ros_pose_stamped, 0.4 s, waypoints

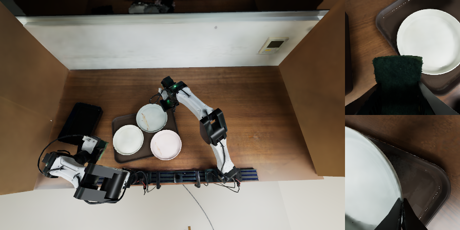R 382 69 85, -6 37 -93, 50 -79 -35, 3. L 151 411 132, 53 -23 -82, -41 -91 -1, 40. Camera 21 32 913, 36 -1 -93, -3 -100 0
right_pose: {position: {x: 0.3817, y: 0.0694, z: 0.0853}, orientation: {x: -0.947, y: -0.260, z: -0.021, w: 0.189}}
right_gripper: {position: 0.0029}
left_pose: {position: {x: 0.1510, y: 0.4105, z: 0.1324}, orientation: {x: 0.931, y: -0.204, z: 0.296, w: 0.058}}
left_gripper: {position: 0.0400}

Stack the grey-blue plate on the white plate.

right_pose: {position: {x: 0.2742, y: 0.2069, z: 0.0923}, orientation: {x: -0.949, y: -0.253, z: -0.026, w: 0.186}}
right_gripper: {position: 0.0000}
left_pose: {position: {x: 0.1509, y: 0.4101, z: 0.1349}, orientation: {x: 0.932, y: -0.199, z: 0.296, w: 0.062}}
left_gripper: {position: 0.0000}
